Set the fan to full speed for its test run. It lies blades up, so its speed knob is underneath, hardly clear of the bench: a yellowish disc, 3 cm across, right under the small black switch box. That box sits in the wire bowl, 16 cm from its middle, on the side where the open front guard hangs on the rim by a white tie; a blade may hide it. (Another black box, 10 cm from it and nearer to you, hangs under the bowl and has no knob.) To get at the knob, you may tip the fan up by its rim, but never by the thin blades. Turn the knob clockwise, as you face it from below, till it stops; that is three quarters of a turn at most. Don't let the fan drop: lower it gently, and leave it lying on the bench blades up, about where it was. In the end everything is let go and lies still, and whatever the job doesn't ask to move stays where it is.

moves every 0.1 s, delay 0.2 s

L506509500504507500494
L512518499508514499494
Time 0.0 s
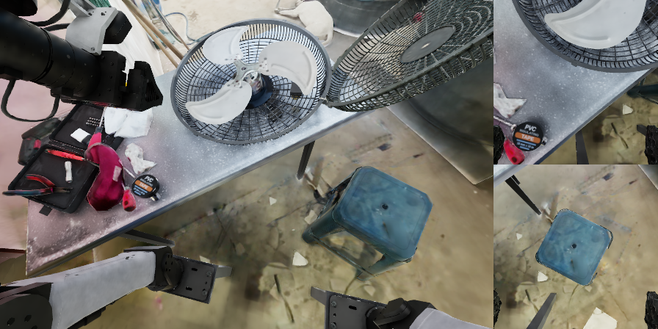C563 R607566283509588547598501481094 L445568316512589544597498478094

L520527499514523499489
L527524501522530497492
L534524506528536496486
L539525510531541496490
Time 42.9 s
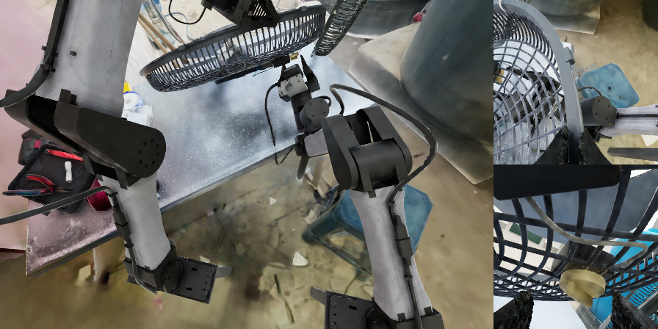C563 R522607382485462591589455496052 L507561348575564517540477412008

R503494500503502500500 L502495506504499499492
R501496499 L502495506504499499492
R500497498 L502495506503499498492
R500497498 L502495506504499498492
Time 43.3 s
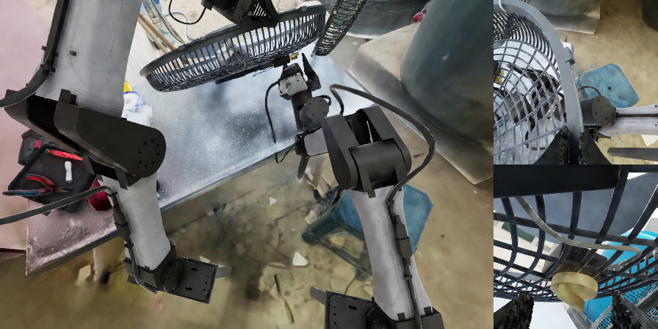C563 R523607382487461591588453492052 L507561348575564517540477412008

R500497498 L502495506504500499492
R500497498 L502495507504500498492
R500496498 L502494507504499498492
R500496498 L502494507504499499492
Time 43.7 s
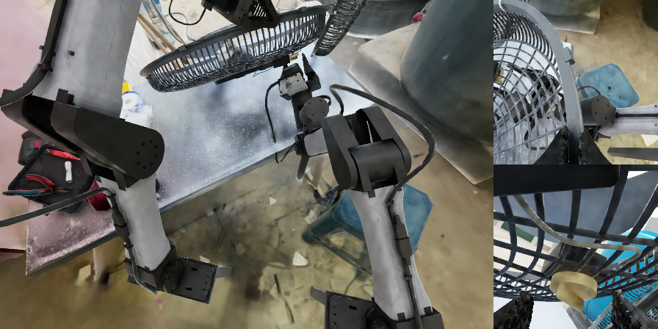C563 R523607382487461591588453492052 L507561348575564517540477412008

R500496498 L502494507504499499492
R500496498 L502494507504499498492
R500496498 L502494507504499498492
R499494500502500501500 L502494507503500499492
R497493501502501502500 L502494507503500499492
R497493501502501502495 L502494507504500498492
R497494501501501501495 L503496507504500498492
R498497500500500501491 L503497507504500498492
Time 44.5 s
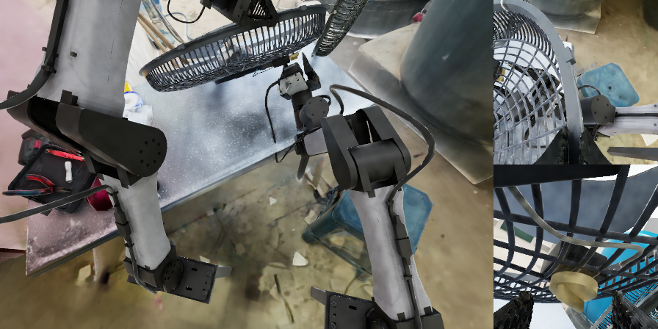C563 R523606383488460591588453491051 L507560347574565517541477412008

R499499500500500501491 L503497507504500498492
R499499500500500501491 L503497507504500498492
R499499500500500501491 L503497507504500498492
R499498500500500501491 L503497507504500498492
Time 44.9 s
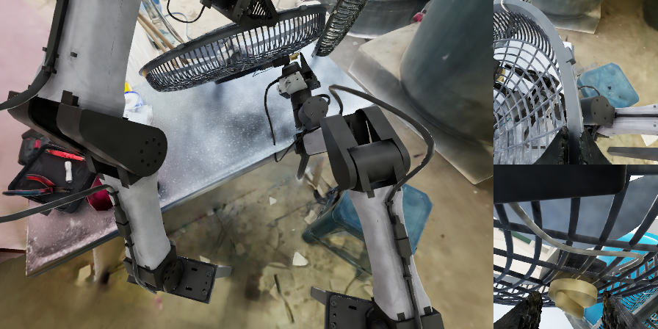C563 R523605383488460591588453491039 L507560347574565517541476412008

R499498500500500501491 L502497508504500498492
R498499500500500500491 L502497508504500498492
R498499500500500500495 L502497508504500498492
R498499500500500500495 L502496508504500498492
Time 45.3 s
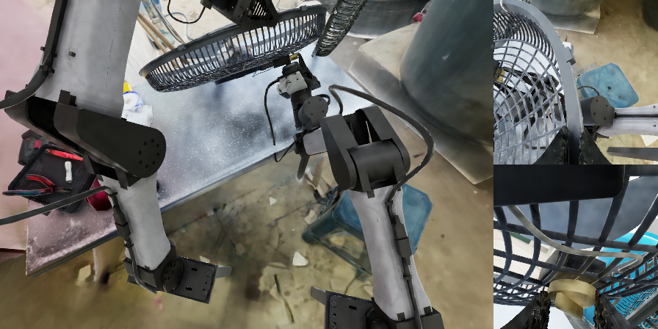C563 R523605383489460591588454490030 L507560347574565517541476412008

R498499500497492508495 L502496508504500498492
R498499500494484517506 L502496508504500499492
R498499500491478524500 L502496508504500498492
R498499500488474527500 L502496508504500498492
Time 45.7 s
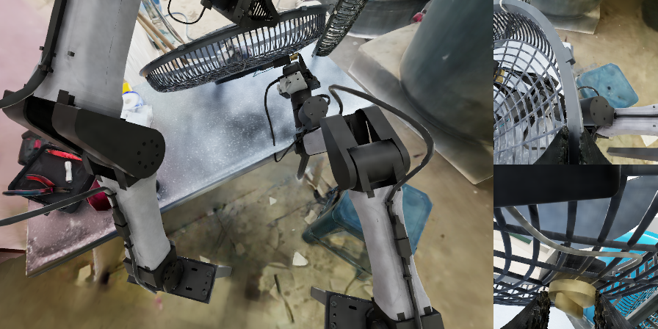C563 R523605383488460591590456492030 L507560347575564517541476412008

R497499500485472528500 L502496508504500498492
R497500500483471528500 L502496508504500499492
R497500501480470527500 L502496508504500499492
R497500501479469527500 L502495508505500498492
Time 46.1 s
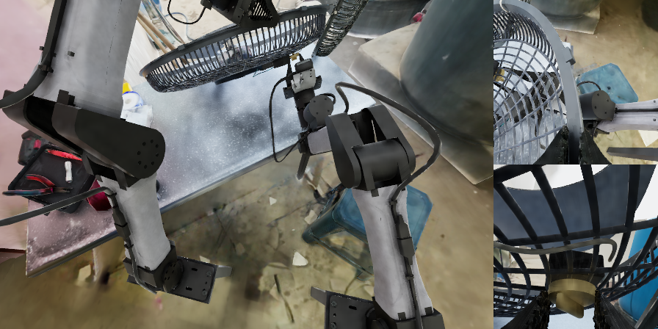C563 R523605382480460590597481513030 L507560347575565517541476412008

R496500502477468526500 L503495508505500498492
R495500502477468526500 L503495508505500498492
R494500502478468527500 L503495509505500499492
R494499503479468528500 L502495509505500499492
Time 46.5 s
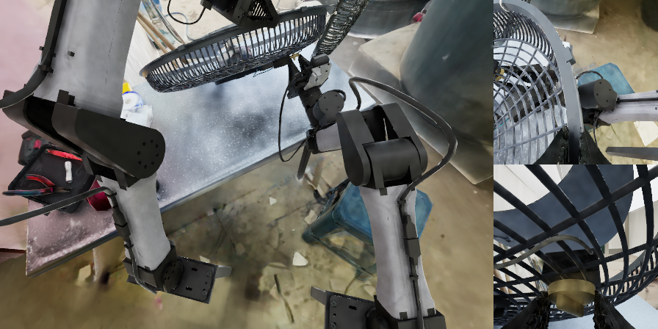C563 R523605382466463586591509540030 L507560347575565516540476412008

R495499503480468528500 L502495509505500499492
R496500504482468529500 L503496509505500499492
R496500504482470530500 L503497509505500499492
R496501503481472531500 L503498509505500499492
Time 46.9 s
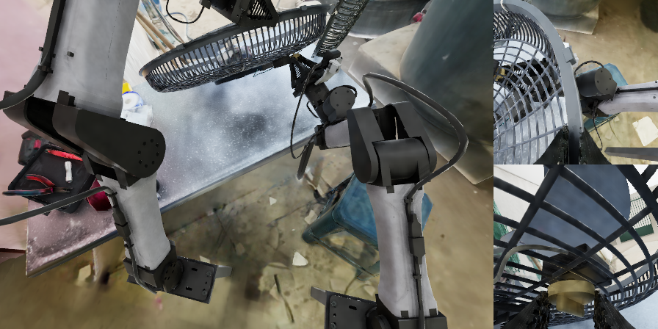C563 R523605381452463580571537560030 L507560347575564516541475412008

R497501502483479523500 L503498508505500499492
R497501501487485515500 L503498507505501500492
R498501501491490508519 L503498507505501500492
R498501502493493505519 L503498507505501500492
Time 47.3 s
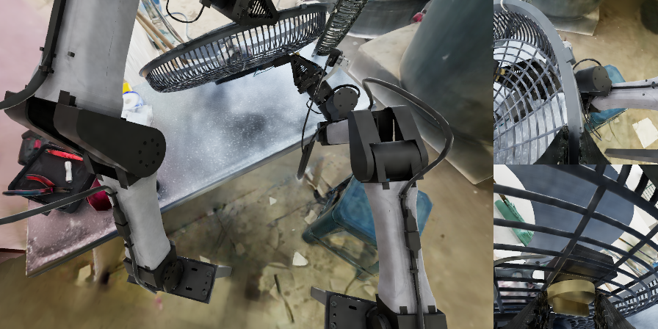C563 R523604382446459573546558567030 L507559347575564517541475412008

R499503502495496502511 L502498507505501499492
R499502502497497500500 L502498507505501499492
R500502502 L502498507505501499492
R500502502 L502498507505500499492
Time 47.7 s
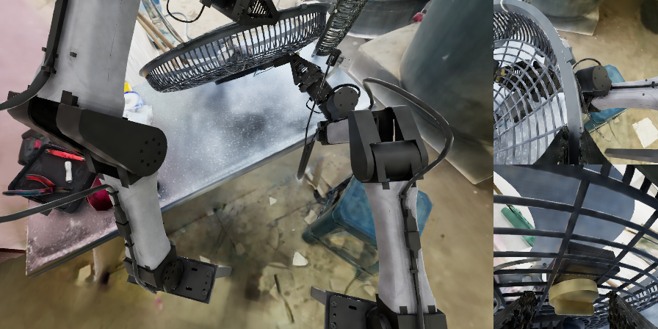C563 R522604382444459572537565566048 L507559347575564517541475412008

R503508499 L502498507505500499492
R505513495 L502498507505500499492
R505512495 L502497507505500499492
R504512496 L501496507505499500492
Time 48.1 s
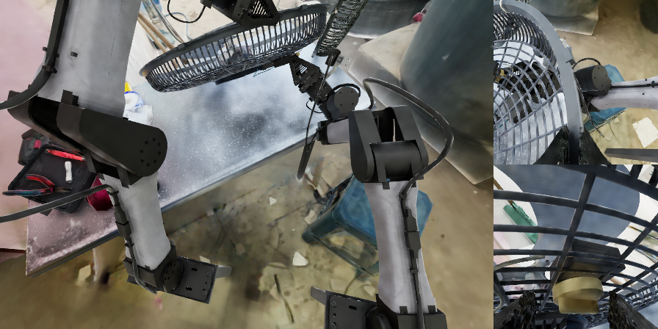C563 R521604381442460571536565567048 L508560347575564516540475412008

R503511496 L500494507505499500492
R503511496 L500494507505499499492
R503507496 L500494507505499499492
R503501497 L500494507505499499492
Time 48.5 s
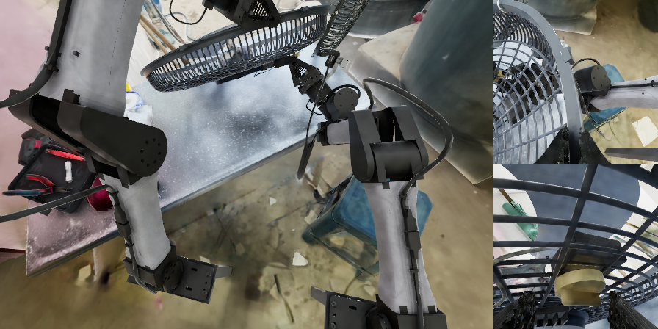C563 R521606381442461571536566566048 L508561347576564515539475411008

R503498498503502500500 L500494507505499499492
R503496499503501500500 L500494507505499499492
R503495499503501501500 L500494507505499499492
R502493499503501501500 L500494507505499499492
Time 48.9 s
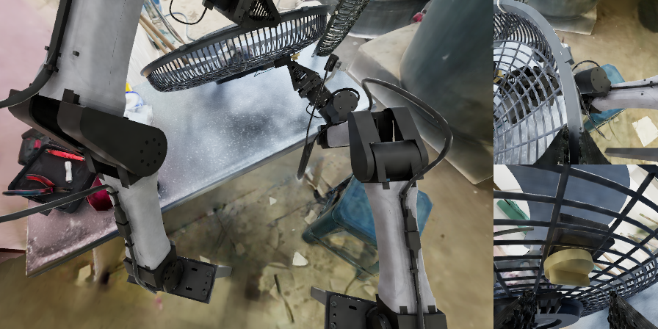C563 R521609380441463572537567564048 L508561347576564515539475411008

R502493499503501502500 L500494507505499499492
R502493499503501502500 L501494507505499499492
R502493499503500502500 L501494507505499499492
R502494499503500502500 L501494507505499499492
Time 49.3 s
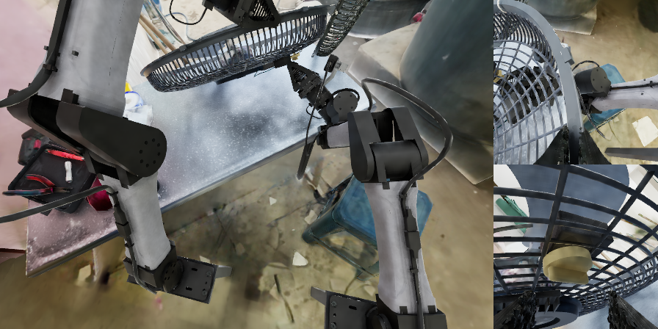C563 R521609380441463572538567564048 L508561347576564515539475411008

R502494499503500502500 L501494507505499499492
R501494499503500502500 L501494507505499499492
R501494499503500502500 L501494507505499499492
R501494499503500502500 L501494507505499499492
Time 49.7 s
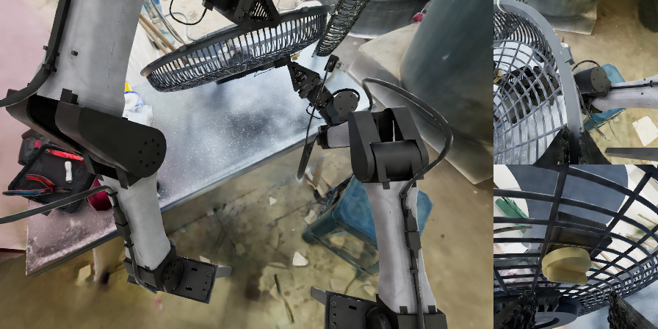C563 R522609380442463573538567564048 L508561347576564515539475411008

R501496499503500502500 L501494507505499499492
R500498499 L501494507505499499492
L502494507505499499492
L502493507504499499492
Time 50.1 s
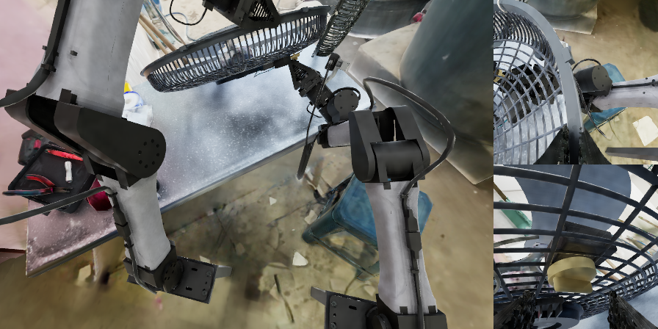C563 R522608380442463573538566564048 L508561347575564516539475411008

L502493507504499498492
L502493507505499498492
R509506489497503496500 L502493507504499498492
R518511478494506491500 L502493507504500498492
R521510476494507490500 L502493507504500498492
